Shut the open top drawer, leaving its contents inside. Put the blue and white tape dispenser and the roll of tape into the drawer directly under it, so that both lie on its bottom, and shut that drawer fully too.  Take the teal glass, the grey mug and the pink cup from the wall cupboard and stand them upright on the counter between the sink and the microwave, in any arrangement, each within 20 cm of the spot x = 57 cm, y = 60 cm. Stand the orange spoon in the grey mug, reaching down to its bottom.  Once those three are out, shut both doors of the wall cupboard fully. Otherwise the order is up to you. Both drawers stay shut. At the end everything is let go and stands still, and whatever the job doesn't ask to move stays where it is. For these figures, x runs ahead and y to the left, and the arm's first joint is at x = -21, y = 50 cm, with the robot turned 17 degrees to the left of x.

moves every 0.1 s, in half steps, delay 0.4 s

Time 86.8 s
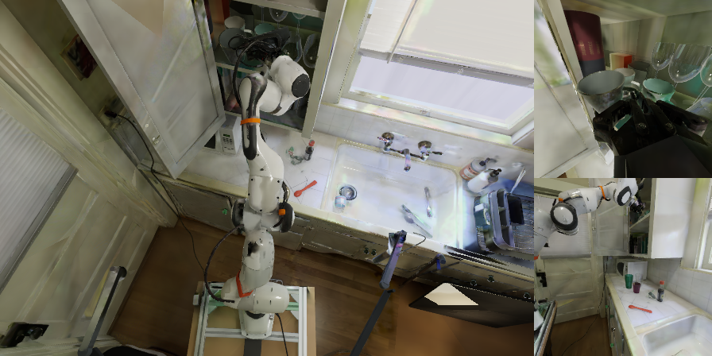C563 R487687487457526587590501544014e497740335

R503498480
R507498461
R512500428
R515502396
R516506374
R520512361493500497490
R519530357493498497490
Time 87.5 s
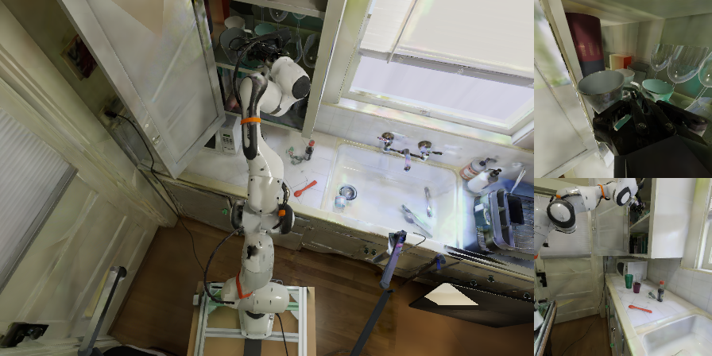C563 R488686486457524587590500544014e497736330

R519546357493496497490
R517592382496486498490
R516632405496478498490
R514666434494470499490
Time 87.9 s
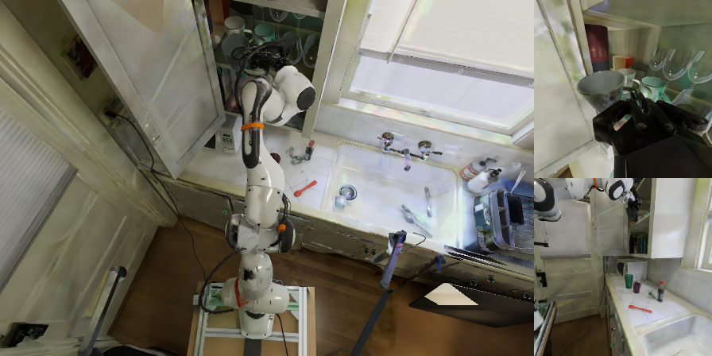C563 R491683472457523587590500544014e495723312

R513682452493464497490
R509678461496460498490
R506666467499458498490
R508656470500460500490
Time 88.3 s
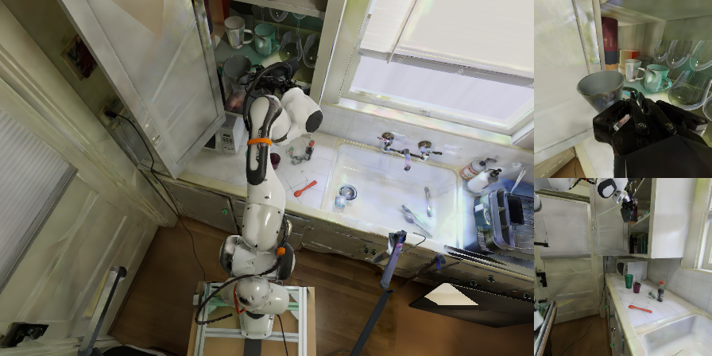C563 R493694456452523584587500550014e494715294

R512650475501462502490
R515648480502466503490
R520648483502468503490
R526646484502472503490
